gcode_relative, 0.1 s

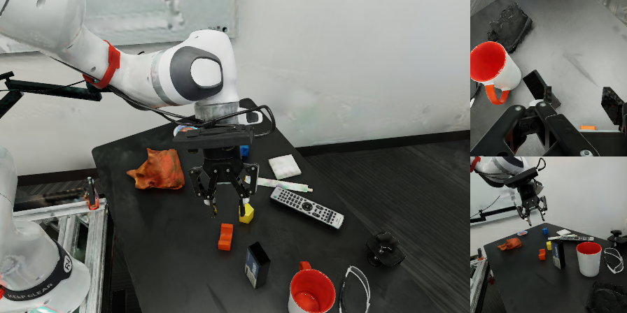R 403 3 216, -3 -63 -78, -94 29 -20, 56. Camera 342 -359 784, 14 66 -74, 98 -20 0

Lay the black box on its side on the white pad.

G91 G1 X3.9 Y-3.3 Z-7.1 A-1.6 B1.3 C3.2 S56.6
